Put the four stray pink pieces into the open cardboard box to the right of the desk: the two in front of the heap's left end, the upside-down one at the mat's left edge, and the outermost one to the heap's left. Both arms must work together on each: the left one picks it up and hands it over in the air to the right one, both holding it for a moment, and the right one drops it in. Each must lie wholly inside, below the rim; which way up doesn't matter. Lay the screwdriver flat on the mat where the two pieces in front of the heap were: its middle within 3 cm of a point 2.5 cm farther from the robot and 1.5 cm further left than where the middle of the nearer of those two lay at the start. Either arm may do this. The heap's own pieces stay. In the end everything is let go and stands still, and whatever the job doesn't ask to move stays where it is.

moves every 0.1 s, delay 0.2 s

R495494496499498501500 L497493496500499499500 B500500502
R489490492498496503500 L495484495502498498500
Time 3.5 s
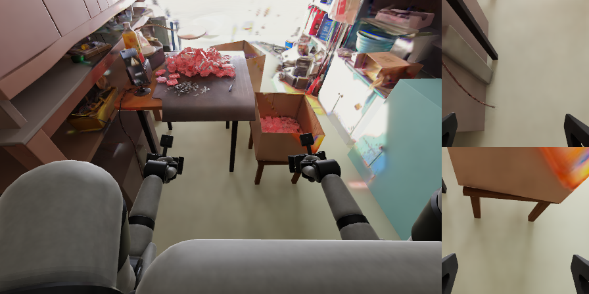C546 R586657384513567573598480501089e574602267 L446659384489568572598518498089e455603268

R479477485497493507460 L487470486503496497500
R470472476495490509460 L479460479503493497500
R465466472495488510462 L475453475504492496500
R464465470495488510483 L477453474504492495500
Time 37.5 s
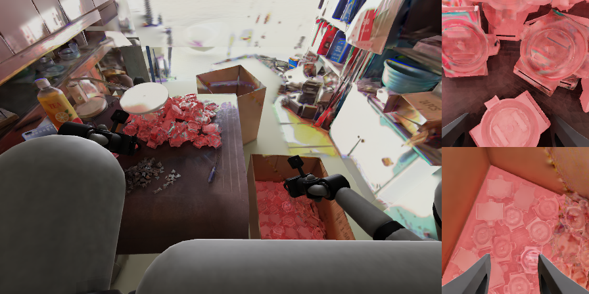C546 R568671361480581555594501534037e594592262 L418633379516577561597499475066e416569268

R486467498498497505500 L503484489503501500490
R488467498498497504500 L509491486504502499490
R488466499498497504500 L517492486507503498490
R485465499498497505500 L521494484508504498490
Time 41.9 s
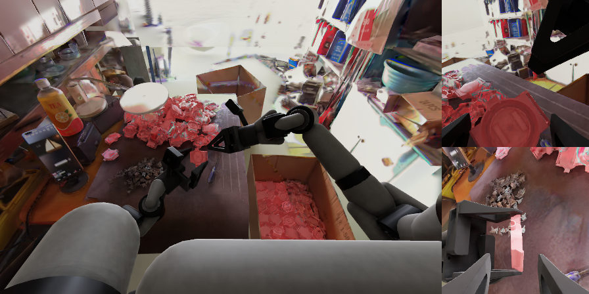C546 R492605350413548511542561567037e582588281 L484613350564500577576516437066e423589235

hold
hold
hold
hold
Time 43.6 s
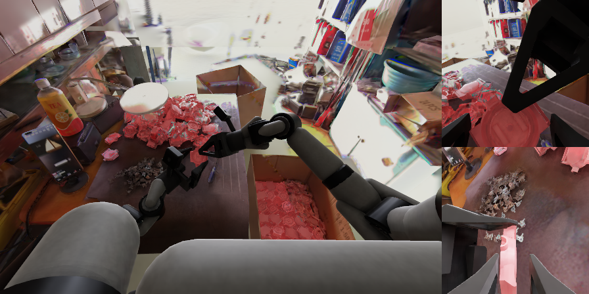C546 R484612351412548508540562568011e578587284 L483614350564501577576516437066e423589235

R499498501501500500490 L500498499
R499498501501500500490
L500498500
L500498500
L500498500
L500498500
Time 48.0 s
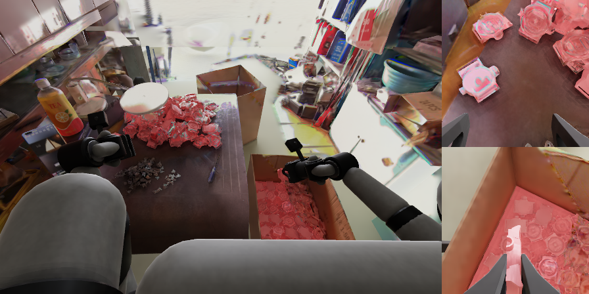C546 R562655363474581552592506538011e598588263 L414617360473570566591496541068e453605259

R509524497500503497490 L482501503493491499500
R506520496499502499528 L486503504495493499500
R507516498499502499528 L488507502496495499500
R503511498499501500523 L492507500496497499500
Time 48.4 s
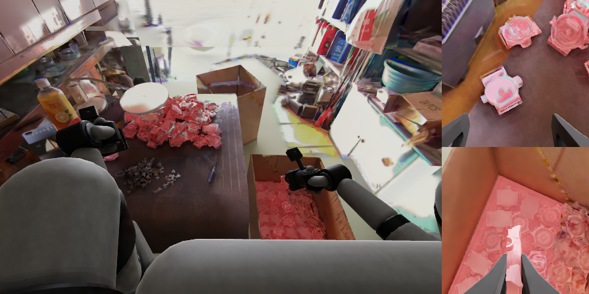C546 R567664363480582554594500534014e595591262 L407617362466575557586499552068e456602269

R500509498499500501505 L494507501498498500500e509497508
R501508498 L494508502e511498508
R502509497 L498509503
R500507498 L499506502
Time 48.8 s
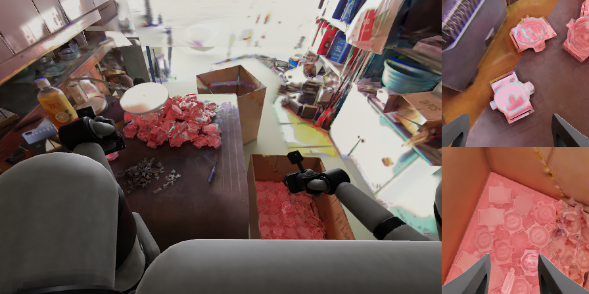C546 R568668363482582555594499533037e594591262 L404620363464576554584501554068e458601272

R499507498 L497505502
R499507498 L497507503
R500506498 L497508503e508497507
R499505498 L497505502e510498507
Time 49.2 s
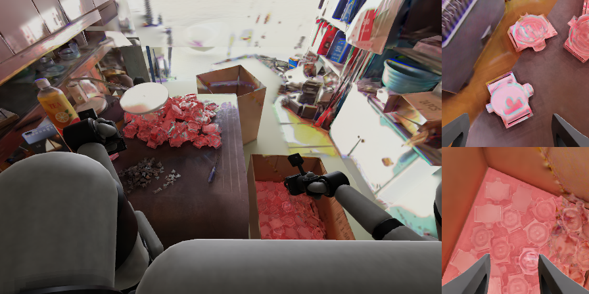C546 R570671362482582554595499533037e593592263 L404623364465577554584500555068e460601273

R499503498 L501503503
R498502498 L501502501
R498501499 L499502499
R498501498 L499502499
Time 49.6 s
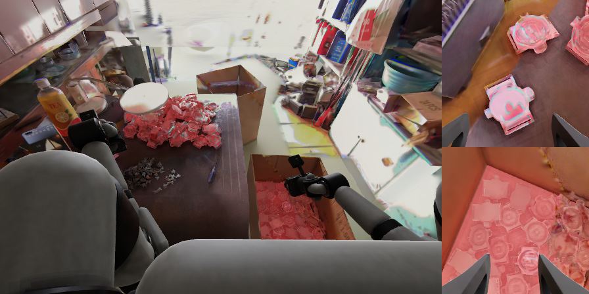C546 R570672362482582554595499533037e593592263 L404624365465576554584500554068e461601275

R498500498 L499502499
R497500498 L499502499
R498500498
hold
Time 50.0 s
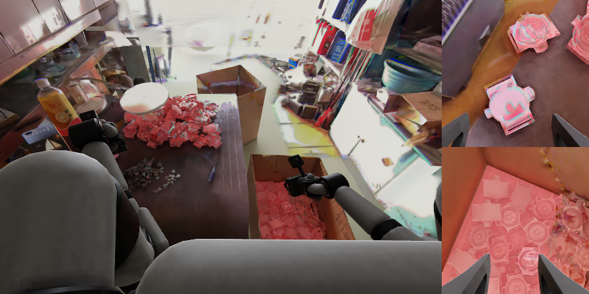C546 R570672362481582554594500533037e593592263 L404624365465577554584500554068e461601275

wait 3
L498504502
L496510504
L495513505
L495511505499499501500
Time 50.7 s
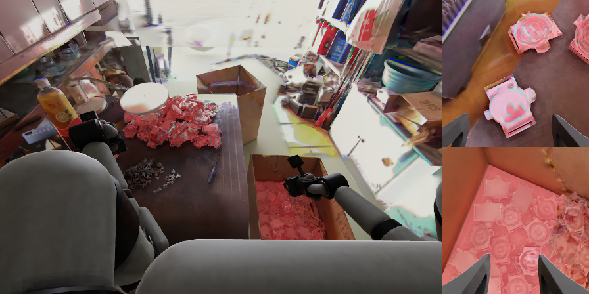C546 R569672362481582554594500533037e593592263 L403626366465577554584500555068e461600275

L495507505e504496507
L496504505
L499504505
L499505504
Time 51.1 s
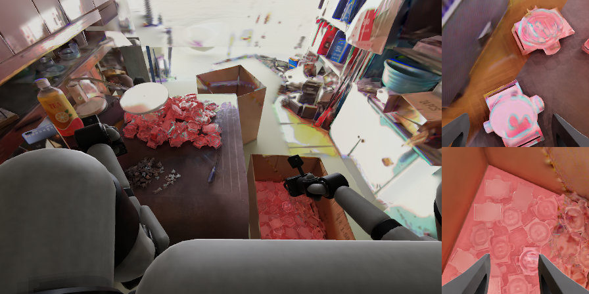C546 R569672362481582554594500533037e593592263 L400630367463577552583502556068e462600276

L499505504
L498504504
L499502503
L499500502500500500461
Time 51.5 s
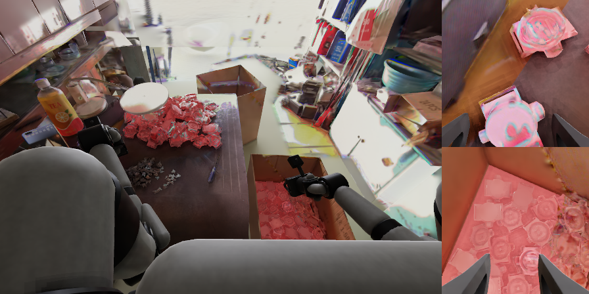C546 R569672362481582554594500533037e593592263 L400633368464577552583502556068e462599277

L500499501500500500461
L499498500500500500474
L499499499500500500483
L499499499500500500483
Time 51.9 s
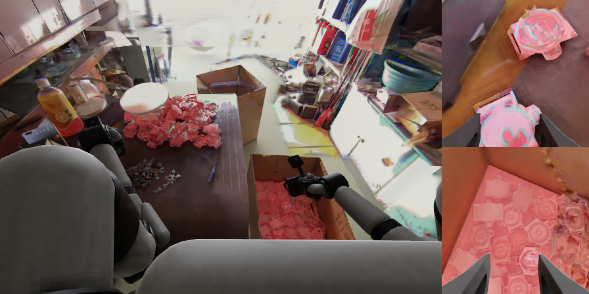C546 R569672362481582554594500533037e593592263 L400633369464577552583501555047e462599278

L500500500500500500483
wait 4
R497494500 L502495499
R494489500500499501500 L503490497
R487476500500497503500 L508482494502503500490
R486469498499496504500 L514479492503505500490
R485464499499496504500 L523486492505509500490
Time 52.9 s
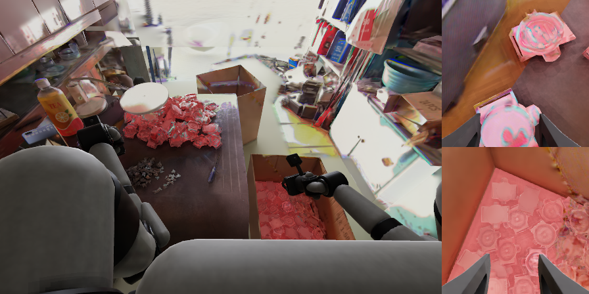C546 R566670362478582553594503534037e593592263 L400631369463576553583501555047e462599277

R486465500499496504500 L530492493507512500490
R493473502500498502500 L523498493505510500490
R493473501501498502500 L523500493505511501490
R488470499500497504500 L529495496509514502490
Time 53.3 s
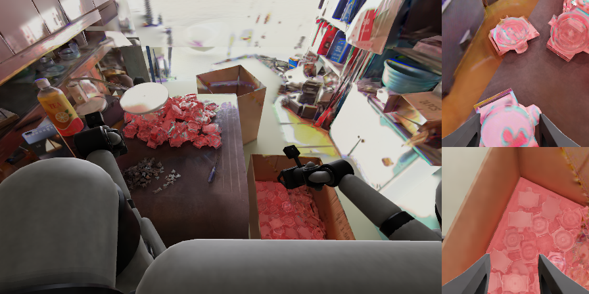C546 R559657361469581550591510540037e597589262 L408625366470572563589497546047e462604269

R490474500500498503500 L527495496507511502490
R491475500500498502500 L525500492506510501490
R489470500499497503500 L531496495508513501490
R491473502500498503500 L527495496507512501490
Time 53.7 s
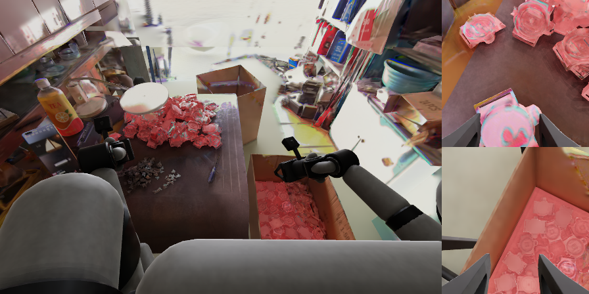C546 R553647360463580547589516544037e599587263 L417624364479564574595495531047e462608256

R492471503501498502500 L526499493506512501490
R488470499500497503500 L530495494509514502490
R489475500500498503500 L528497495507511501490
R491472504501498503500 L527500493506511501490
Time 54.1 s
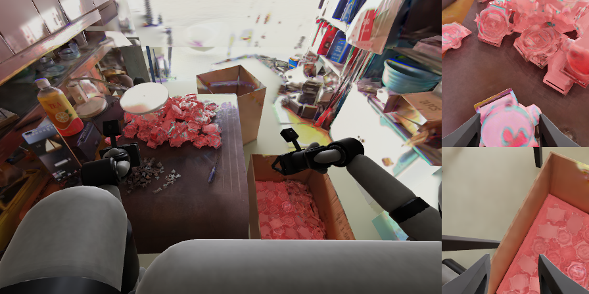C546 R548638359457579544586521547037e600585264 L426622362489555583599495516047e461610247

R488470501500498503500 L532494494509514501490
R488473501500498503500 L528495495507512501490
R484474502501497504500 L528499493506512501490
R478475498499496506500 L534494493509515501490
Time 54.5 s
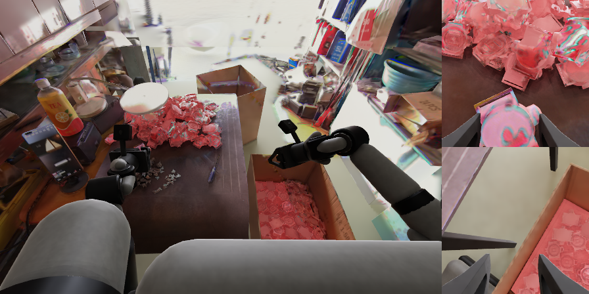C546 R544628359451577541583526550037e600584266 L436620360502546589600496500047e460610237

R481480499500497505500e493503506 L528496494506511501490e489495481
R479483501501496505500 L526499493505510501490e488494482
R473487497499495507500 L531494494509513502490
R476488497499496506500 L527497494507511500490
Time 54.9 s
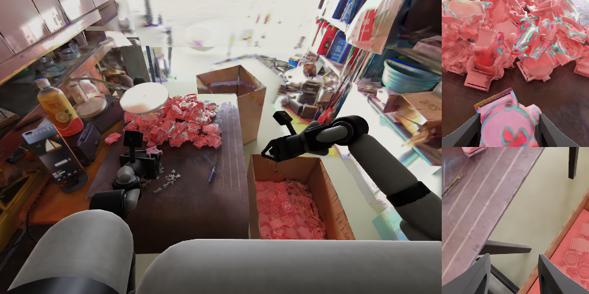C546 R536620358444574538578532553037e598584269 L446619358515537592599498484047e458609229

R474488497499496507500 L527500492505512500490
R470489495498494508500 L531495493508514501490
R473490495498495507500 L527498494506511501490
R475489497499495506500 L526502493505511501490e488493492
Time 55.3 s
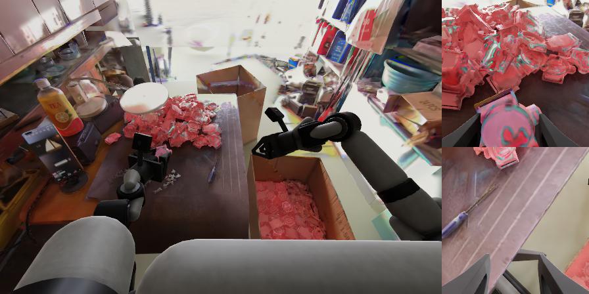C546 R526616356435569532571540558037e595586271 L456616356530526592595503468046e455607225

R471488496498495508500e492497510 L530497493508513502490e485492494
R475489497498495507500 L526499493506511501490
R475488500499496507500 L526500492506511501490
R473488500500496507500 L528498493507513501490
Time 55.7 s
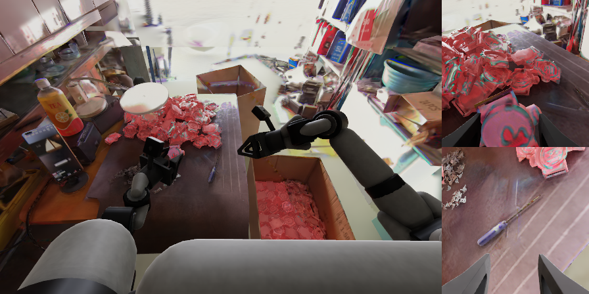C546 R514613353426563523562549562037e592586275 L466615354543517589589510455046e451605222

R476489498500496507500 L524499494505511501490
R482490500500497506500 L518499495504508501490
R484492502500498505500 L519497496505508501490
R486493501500499503500 L516498497504507501490e489495504
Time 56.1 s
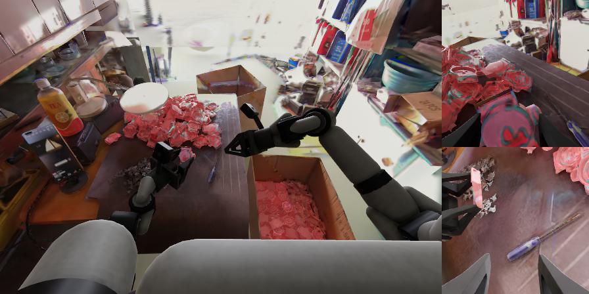C546 R505609351420557517553555565037e589586277 L474614352555510583582514444046e449604222

R488494501500499503500 L513498498503506501490e487495505
R491495502500499503500 L513496498504506501490
R492496501 L512496498503505500490
R492496502501500502500 L510498499502504500490
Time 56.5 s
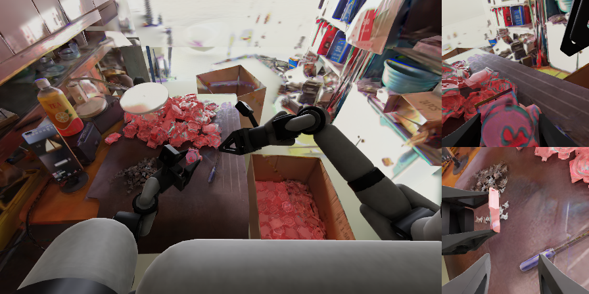C546 R500607351417553514548558566037e587586279 L480614350562507578576519438046e446604223

R492496502501500502500 L510498498502504500490
R493496503500500502500 L511497498502504500490
R494496503500500502500 L509498498502504501490
R494496502501499502500 L509498498502504501490e492496504
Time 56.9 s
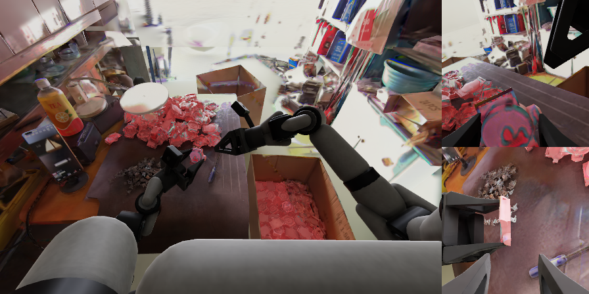C546 R497606350415551512545560566037e585587280 L483613350566503575573521435046e445603224

R494496501 L508499499502503501490e492496504
R497497504 L506498499
R500499505 L503498500
R501500504 L502498500
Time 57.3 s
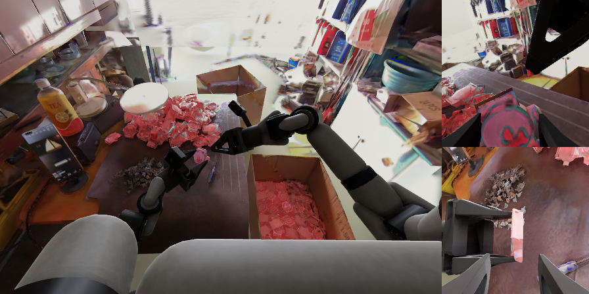C546 R495605349413549510542561567037e585587280 L486613349569503572570524432046e444603225

R501500504 L502498500
R501500504 L502498500
R501500503 L502498500
R500500502 L502498500
hold
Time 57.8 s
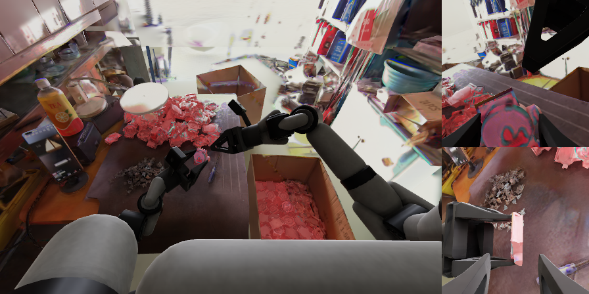C546 R495605350413549511543561567037e584587281 L486613349569503572570523432046e444603225

hold
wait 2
R497501500499501500500
R493504499498502500500
R485509499497502500500
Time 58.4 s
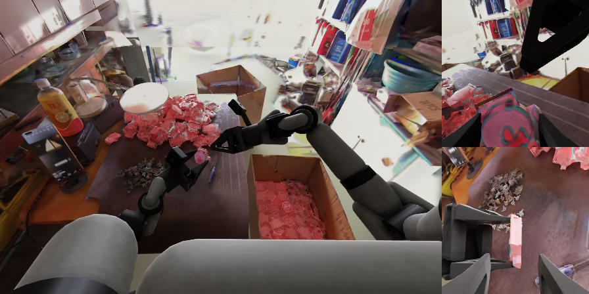C546 R494605350414549512543560567037e583587281 L486613349569503572570523432046e444603225

R480514497496501500500
R480511499
R484508502
R491504502
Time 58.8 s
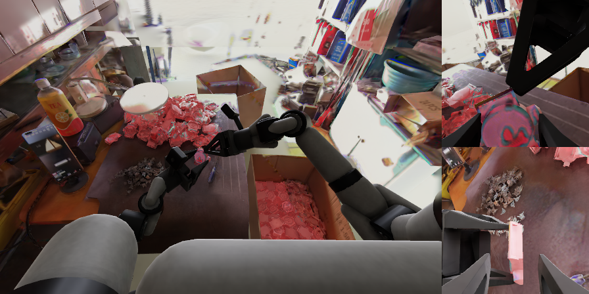C546 R489609350414550511544563564037e580589281 L486613349569503572570524432046e443603225

R495501501 Le494496502
R499500502500501500462 Le494496502
R500500501500501500462
R501500501500501500477
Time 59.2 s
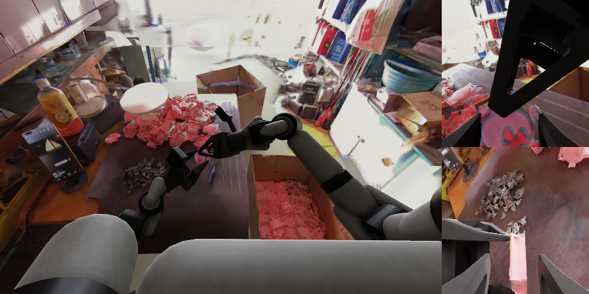C546 R485611350414549511544563564030e577590282 L486613349569503572570524432046e443602225

R500498499500500501489
R499498499499500501489
R500499499499500500489
hold
R499498498
R499498499
R499498499
R499498499
R499498499
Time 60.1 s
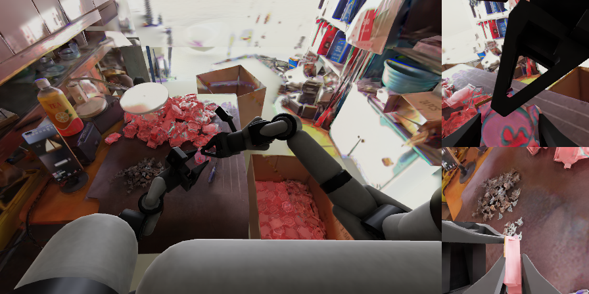C546 R485611351414550512546562563011e576590282 L486613349569503572569524432046e442602226

R499498499 L498499499500500500518
R499498499 L496499497500500500518
R504499500501500500490 L488500491499499500516
R510501502501501498490 L481501487498498501500
R524502505502503495490 L475501491495495501465
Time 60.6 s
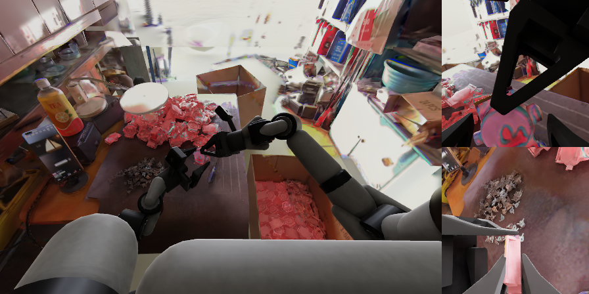C546 R485611351414549512545563563011e577590282 L484613348568503573571523433062e442601224

R537503508503506492490 L471503497492493500465
R534504507502505492490 L477502500493494500477e492493494
R532504505502504492490 L479503502492494500500e491493497
R536503506502505491490 L476503505491492501500
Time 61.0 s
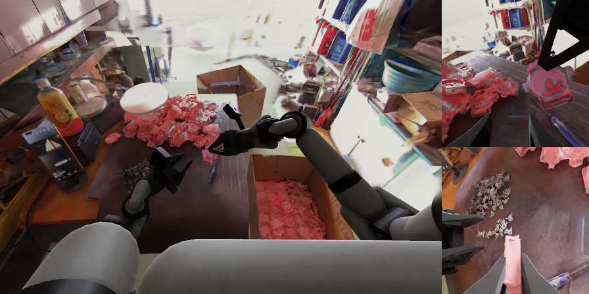C546 R493610353417553517551559562011e580589280 L474613347562507578576519437028e440600220

R543502509503507490490 L471501507491491501500
R528504505502504493490 L484501503494495500500
R527504503502504494490 L483501504494494500500
R534502505502505492490 L477500507493492500500
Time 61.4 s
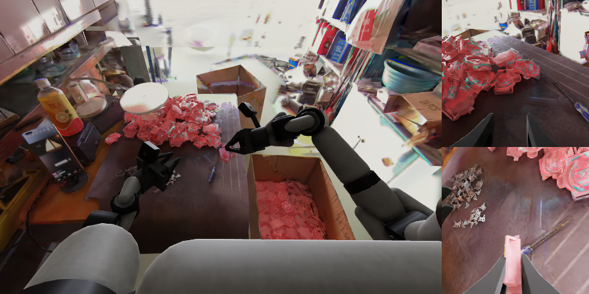C546 R507611355424561524561552560011e586588278 L464614350553517583582513445027e438598220

R544503508503506490490 L470499508492490501500
R528502505502504493490 L482497506495494501500e493496505
R527502504502504494490 L483497506495495500500e493496506
R534502505502505493490e517489494 L478500507493493500500
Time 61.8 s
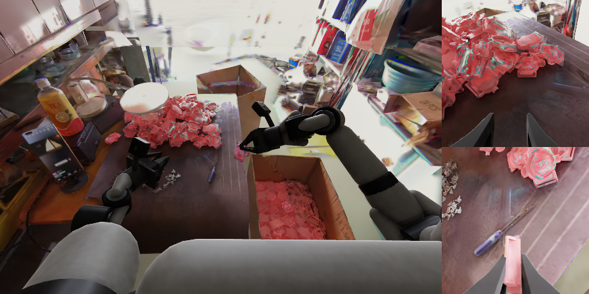C546 R517612357431566529568546558011e590587275 L456615352545525586588508452027e438598221

R543502508502506490490e521486493 L470499509492490501500
R530502506502504492490 L482498506495494501500
R526505506503504494490 L479498506494493500500
R530511506503505493490 L472501508491491500500
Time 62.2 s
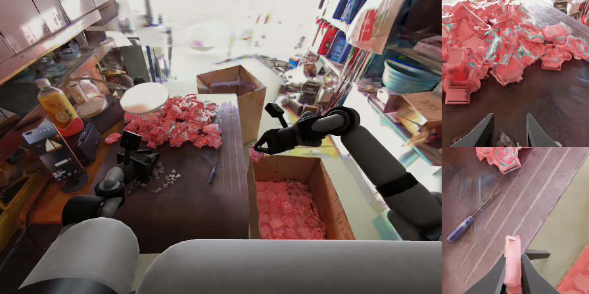C546 R529614358438571534575539554011e596584273 L448616354536533587592504460027e436598224

R536514507503506491490 L469497509492490501500e490495515
R530521505503505492490 L471497511493491500500e490495517
R525527505504505492490 L471501511491491500500
R524533503503505492490 L469500512491490501500
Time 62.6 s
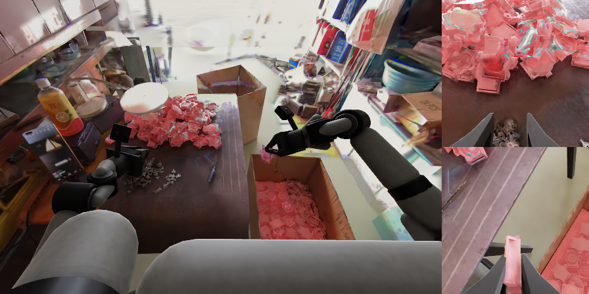C546 R539618360447575540581530550011e599583269 L437616358525543587596500473027e433597230

R523536501501504493490 L472497515492490501500
R525535502502504493490 L475498518492490500500
R524534502502505493490e498508489 L477499519492491499500
R516522501501503495490e496508492 L486498513495494499500
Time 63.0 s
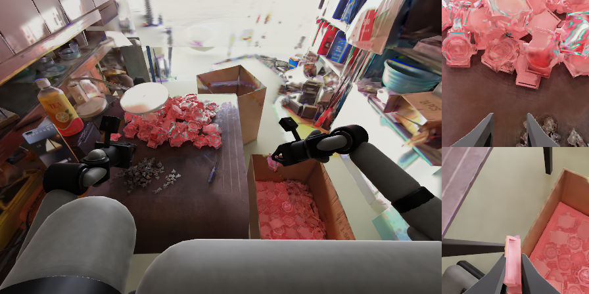C546 R546629360455577544586523546011e600584266 L427617362513553584599499485027e431596238

R514523501501503495490 L485498513495494500500
R517524505503503494490 L483502515492492499500
R522532504503504493490 L477501519491490499500
R515523500502503495490 L486494515496494500500
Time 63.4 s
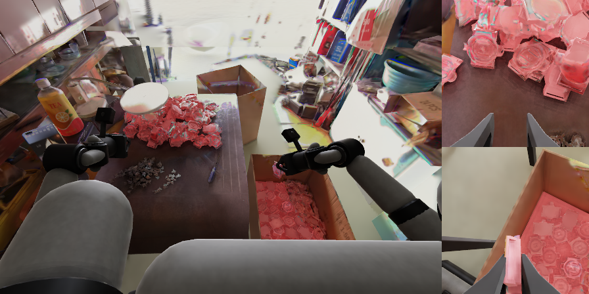C546 R552640360463580547589517542011e599587263 L419617368504561579600498496027e430595248

R514522501502503496490 L487496515495495500500
R517524505503503494490 L482503515492492500500
R522532504503504493490 L477501519491490500500
R513520501502502495490 L486494514496494500500
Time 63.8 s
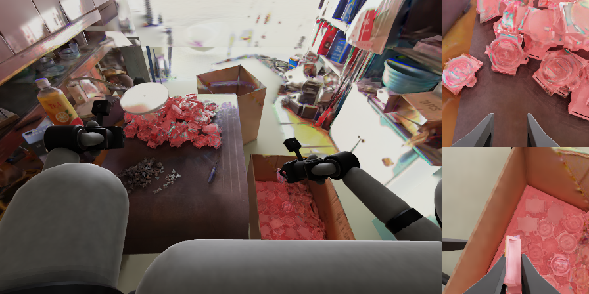C546 R558651361470581551592510538011e598588261 L413618374497568573600498506027e430592259

R512518501501502496490 L488497513496495500500
R513518504502502495490 L486504512494494500500
R516519504502503495490e492507498 L486503513493494500500
R511514503502501496528e493506498 L491500513497497500500
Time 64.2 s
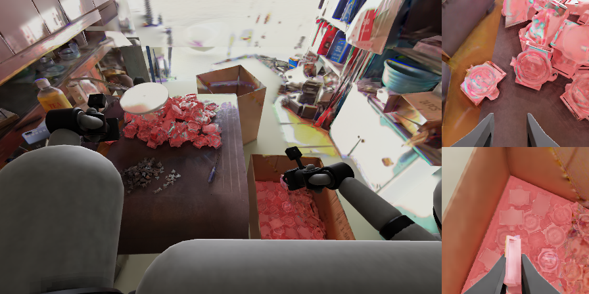C546 R564662361478582553594504534011e596591261 L405619380489575565598499518027e431586271

R508511503502500498528 L495504510
R508508502501500498523 L498507506499499500500
R507506502501500499504 L500508504
R505505503 L501505506
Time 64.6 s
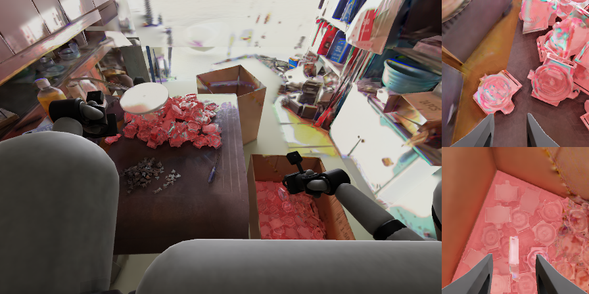C546 R567667361480582553594501533037e594593261 L401620383486577562598501522027e431583277

R507506502 L499504506
R506504502 L500505505
R506503503 L501506505
R505504503 L501505505
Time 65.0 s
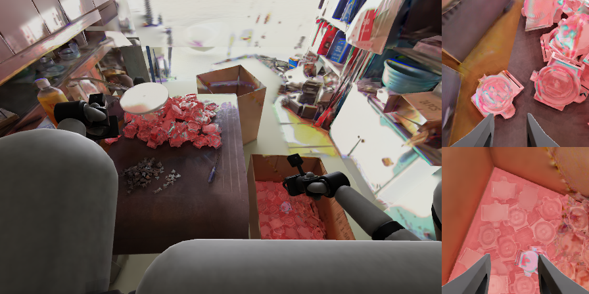C546 R568670361480582554595502532037e593593261 L401622385485577562597501523027e432582278

R505503503 L501504504
R504501502 L502502503
R503499502 L502501502e505502502
R503498502 L502501502
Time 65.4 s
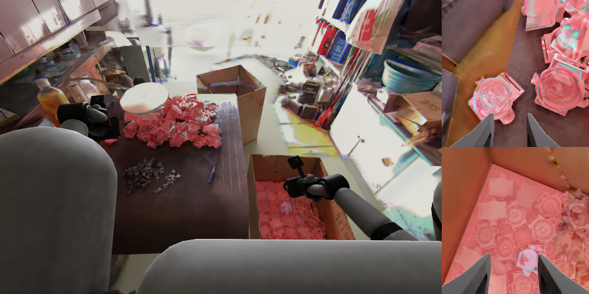C546 R569672361480582554595502532037e592593261 L401624386485577561597501523027e432582280

R503498503 L502500501
R503498503
R502498502
R501498502
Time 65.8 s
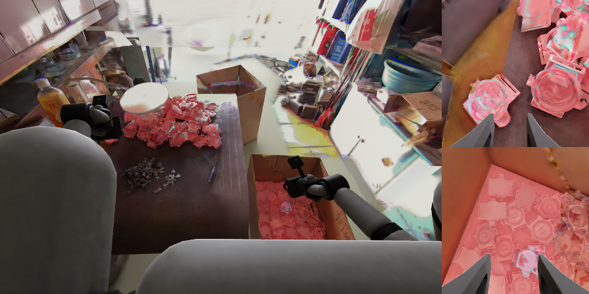C546 R569672361480582554595501533037e592593261 L402624387485577562598501522027e433582280

R501498501
hold
hold
hold
